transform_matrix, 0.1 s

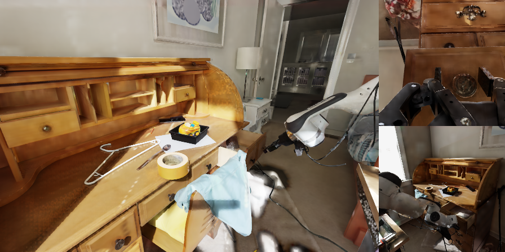R 508 -446 58, 68 -6 -73, 11 99 2, 48. Camera 358 609 585, 54 -77 -35, -82 -57 -2
matrix: -0.726 0.107 0.679 0.508 0.091 0.994 -0.059 -0.446 -0.681 0.019 -0.732 0.058; gripper: 0.048

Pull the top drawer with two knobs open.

matrix: -0.731 0.091 0.676 0.482 0.067 0.996 -0.061 -0.438 -0.679 0.001 -0.734 0.083; gripper: 0.085
